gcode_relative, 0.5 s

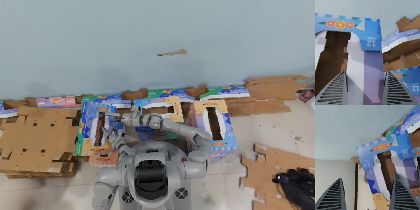R 410 258 666, 30 88 -36, -1 -38 -93, 119. L 436 345 428, 77 54 -34, 17 -69 -71, 95. Camera -142 -30 1746, 50 -2 -86, -7 -100 -1

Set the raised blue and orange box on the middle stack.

T1 G91 G1 X-9.2 Y50.9 Z-30.2 A-3.1 B-6.5 C0.4 S119.6
T2 G91 G1 X3.1 Y-1.7 Z2.8 A2.9 B-1.1 C1.5 S88.5
